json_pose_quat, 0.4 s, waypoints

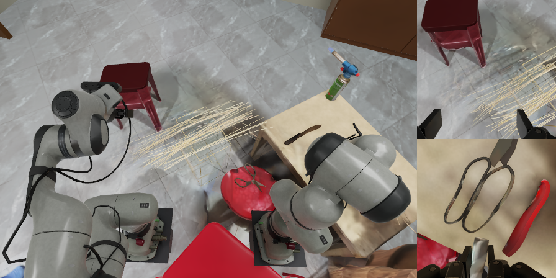R 214 -560 489, 0 -2 -100, -51 -86 2, 22. L 352 364 820, 50 1 -86, 0 -100 -1, 88. Camera -153 1 1594, 46 1 -89, 2 -100 0
{"right": {"position": [0.214, -0.560, 0.489], "rotation": [0.008, 0.964, -0.264, 0.000], "gripper": 0.022}, "left": {"position": [0.352, 0.364, 0.820], "rotation": [0.003, -0.966, 0.001, -0.260], "gripper": 0.088}}

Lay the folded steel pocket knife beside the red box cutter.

{"right": {"position": [0.159, -0.665, 0.483], "rotation": [0.022, 0.881, -0.471, 0.034], "gripper": 0.000}}
